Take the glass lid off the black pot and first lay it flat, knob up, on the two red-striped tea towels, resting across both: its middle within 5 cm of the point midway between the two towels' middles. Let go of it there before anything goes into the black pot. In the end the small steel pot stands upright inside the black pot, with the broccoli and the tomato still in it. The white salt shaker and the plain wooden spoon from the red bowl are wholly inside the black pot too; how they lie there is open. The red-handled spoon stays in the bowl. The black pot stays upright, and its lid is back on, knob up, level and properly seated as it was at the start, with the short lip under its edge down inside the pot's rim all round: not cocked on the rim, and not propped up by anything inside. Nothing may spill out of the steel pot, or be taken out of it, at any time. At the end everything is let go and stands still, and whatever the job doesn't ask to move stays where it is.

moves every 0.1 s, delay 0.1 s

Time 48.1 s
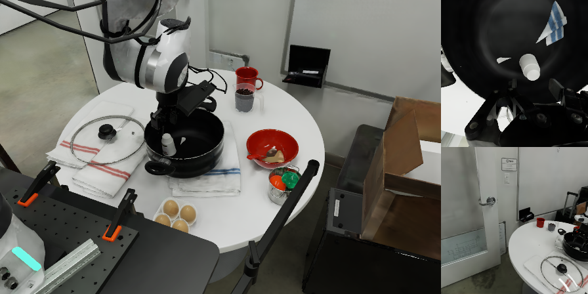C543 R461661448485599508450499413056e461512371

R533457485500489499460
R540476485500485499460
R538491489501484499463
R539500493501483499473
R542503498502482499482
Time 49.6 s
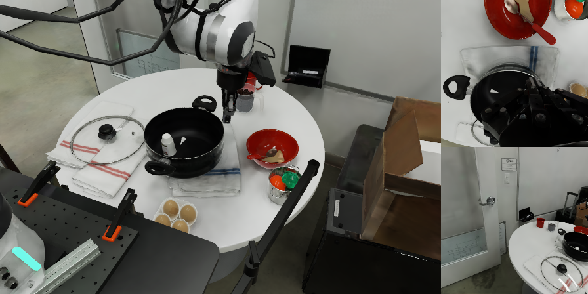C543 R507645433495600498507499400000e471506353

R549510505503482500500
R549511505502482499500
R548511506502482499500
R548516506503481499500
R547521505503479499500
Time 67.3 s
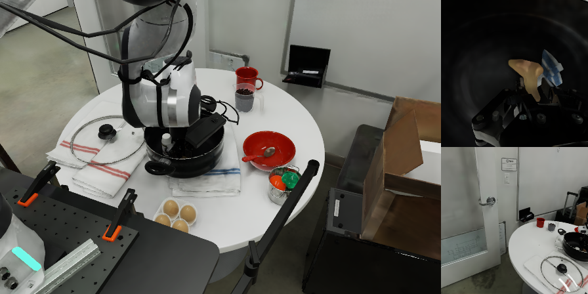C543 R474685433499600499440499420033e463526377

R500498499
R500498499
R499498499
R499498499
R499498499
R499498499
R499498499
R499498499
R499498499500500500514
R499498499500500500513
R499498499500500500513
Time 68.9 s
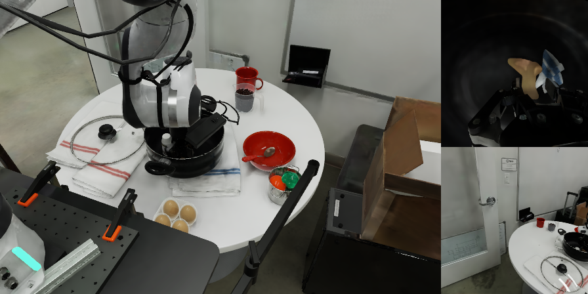C543 R474685433499600499440499420046e463526377

hold
hold
hold
R501492499
R501484500
R501465500
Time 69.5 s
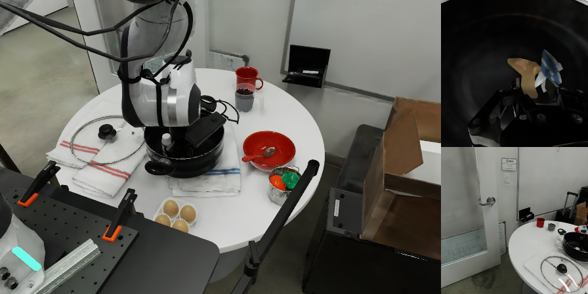C543 R474684433499600499440499420046e463524376

R500449499
R498432498
R497421495
R502422490498502501477
R506427485499503501477
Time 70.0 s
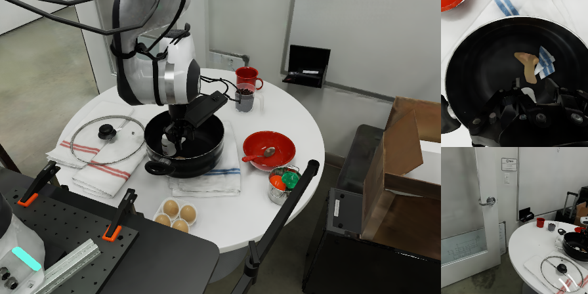C543 R475665436501600502439502421045e461511370

R508449482501510501480
R508468482503516501489
R508485484505522501500
R508493488507525501500
R512498489508526500500
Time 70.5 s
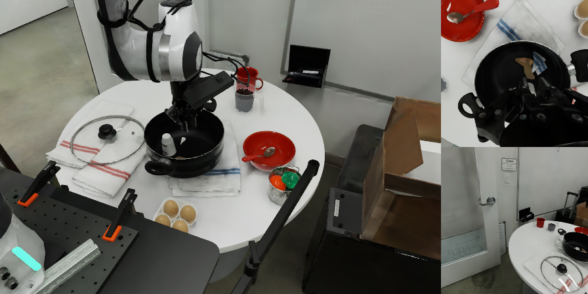C543 R480649431503600505427506432023e458497361

R516499490508526499500
R518498491508527499500
R518498492508527499500
R519498492507527498500
R519498492507527498500
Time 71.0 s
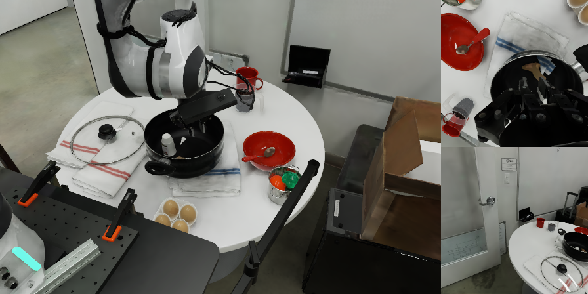C543 R486649426507599514409513461023e456495362

R519498492507526498500
R519499492507526498500
R520500491507526498500
R521501490507527498500
R521502490508527498500
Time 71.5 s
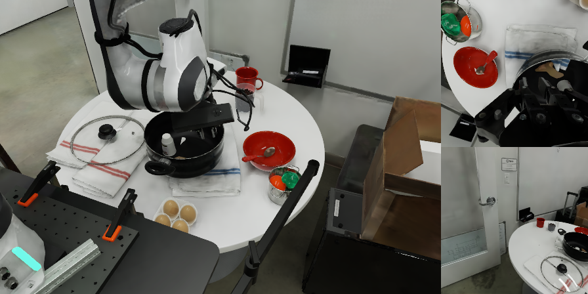C543 R494648422516597520402517495023e451495366

R521504490508526498500
R522507490507526498500
R523509489507526498500
R523510490507526498500
R523510490507526498500
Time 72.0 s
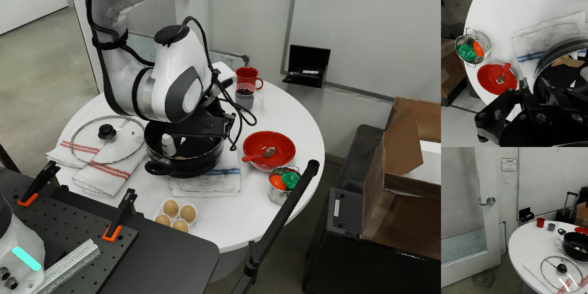C543 R501646418526594524407518531023e447496370

R524510489507526497500
R524510489506526497500
R524510489506526497500
R523510489506526497500
R524510489507526497500
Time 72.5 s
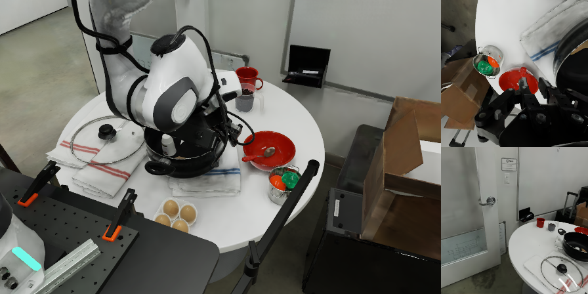C543 R508646413536591523423515562023e445499374

R525511489507526497500
R526511489507526497500
R527512490507526497500
R528512491507526497500
R528513492506526497500
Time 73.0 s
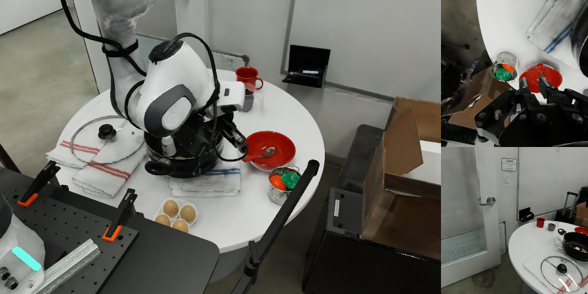C543 R515646408545588518449509585023e444502378

R528514492506526497500
R527515493506526497500
R531519490505523498500
R536523486504520499500
R542528483502513500500
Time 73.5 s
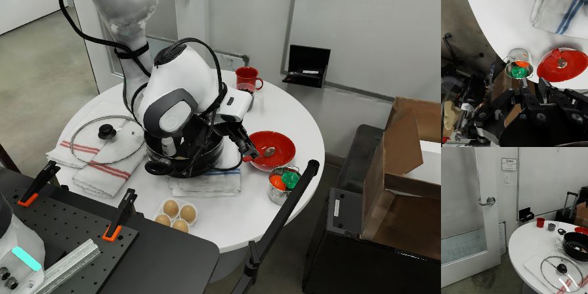C543 R524647404553584511479501598023e443507382

R547532480500508500500
R548535479499504501500
R538533486
R531536492
R524537498
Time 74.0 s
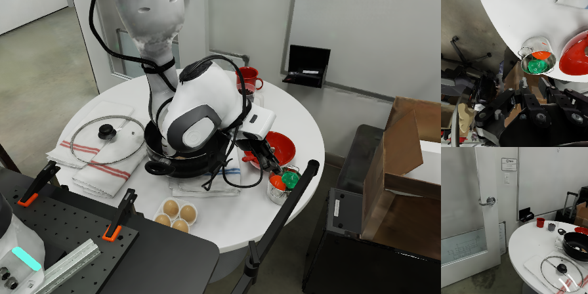C543 R538652396555583507488500599023e452514381

R520538501
R517536502
R516534501
R513528502
R511526502
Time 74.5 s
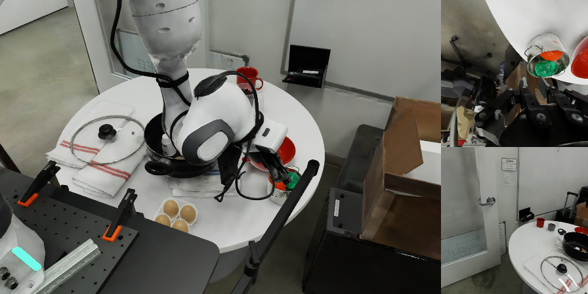C543 R544659394555583507488500599023e458521380

R509524503
R508524503
R508525502
R508525502
R507524501
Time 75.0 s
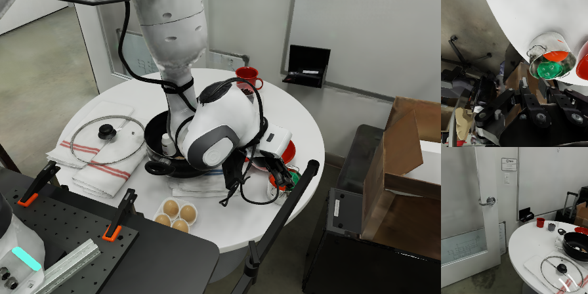C543 R546662394555583507488500599023e460524379

R506522502
R504520503
R503518503
R502517503
R502516503
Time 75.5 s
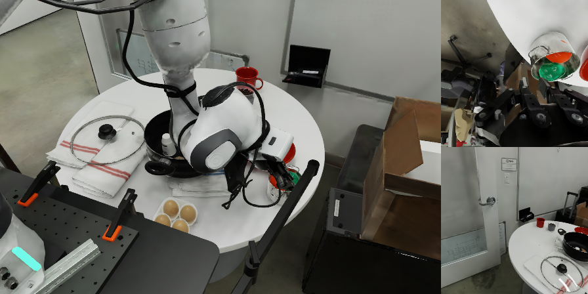C543 R547664393555583507488500599023e461526379

R502516502
R503514501
R503511501
R502506501
hold
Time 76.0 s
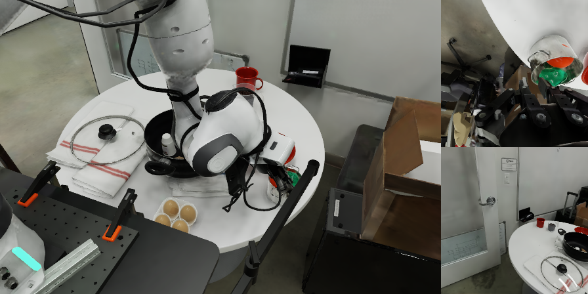C543 R548668394554584507488499599023e462529379

hold
R499497500
R498497499
R498497499
R498498499
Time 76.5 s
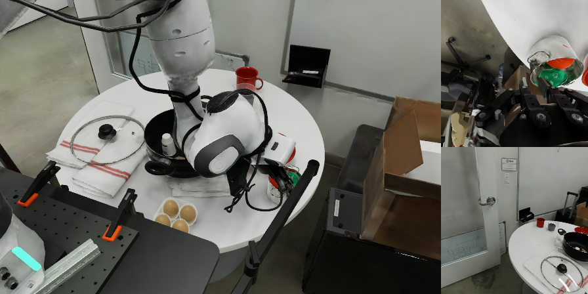C543 R548669394553584507487500599023e463530379

R498498499
R498498499
R498498499
R498498499
R498502498
R498507498
R498511498500501500500
R499514498
R500515498
R502514498
R504515499501502498500
R505515500
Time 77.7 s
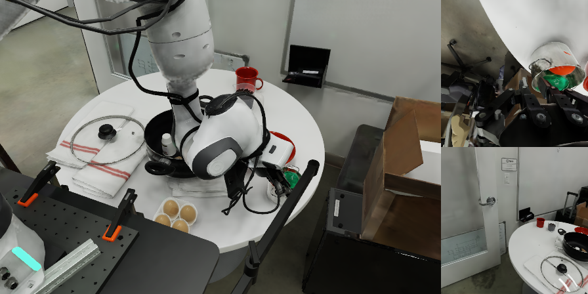C543 R547671393552585506488500599023e463531379

R506516501501502498500
R506514502
R506511503
R506508503
R506507503
